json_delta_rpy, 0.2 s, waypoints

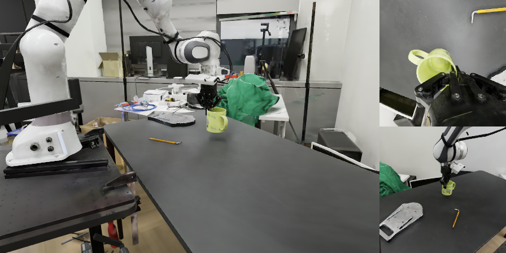R 618 27 117, -1 1 -100, -48 88 1, 6. Camera 13 -941 413, 44 84 -30, 88 -47 -2

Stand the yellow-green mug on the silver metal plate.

{"arm": {"position": {"x": -3.8, "y": -2.1, "z": 12.3}, "rotation": {"roll": -0.7, "pitch": -0.7, "yaw": 0.0}, "grip": 0.00}}
